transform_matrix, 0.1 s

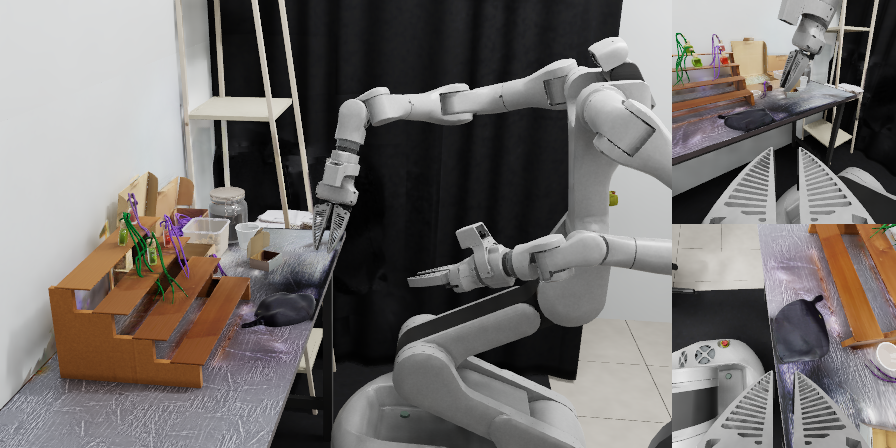R 359 41 129, 18 37 -91, 98 -14 14, 24. L 116 193 123, 78 -47 -40, -52 -86 0, 29. Base. Camera 61 1780 831, 14 -93 -34, -99 -15 0
right matrix: 0.081 0.980 0.179 0.359 0.919 -0.143 0.366 0.041 0.385 0.135 -0.913 0.129; gripper: 0.024
left matrix: 0.345 -0.519 0.782 0.116 -0.211 -0.855 -0.474 0.193 0.914 -0.002 -0.405 0.123; gripper: 0.029
base: 0.000 0.000 0.000

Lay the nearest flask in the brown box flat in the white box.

right matrix: 0.081 0.980 0.180 0.359 0.919 -0.143 0.366 0.041 0.385 0.136 -0.913 0.129
left matrix: 0.345 -0.519 0.782 0.116 -0.211 -0.855 -0.474 0.193 0.914 -0.002 -0.405 0.124; gripper: 0.030
base: 0.010 0.000 -0.001
